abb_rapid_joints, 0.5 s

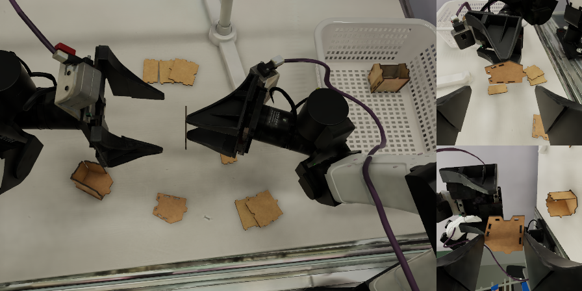R joints 25 98 30 67 -47 91, 271 -14 173, 31 95 -3, -5 -2 -100, 51. L joints -19 88 34 53 71 1, 268 47 193, 1 -100 0, -100 -1 -1, 82. Camera 21 5 719, 37 -9 -93, -2 -100 9
T_ROB_R: MoveAbsJ [25.3,98.4,29.7,66.6,-46.6,90.6], vmax, fine, tool0;
T_ROB_R: g_MoveTo 50.5;
T_ROB_L: MoveAbsJ [-18.5,87.9,34.4,53.4,71.0,0.6], vmax, fine, tool0;
T_ROB_L: g_MoveTo 81.5;

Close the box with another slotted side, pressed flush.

T_ROB_R: MoveAbsJ [25.3,97.2,31.0,67.0,-47.1,90.5], vmax, fine, tool0;
T_ROB_R: g_MoveTo 39.6;
T_ROB_L: MoveAbsJ [-18.5,87.8,34.3,52.8,70.9,0.6], vmax, fine, tool0;
T_ROB_L: g_MoveTo 81.9;
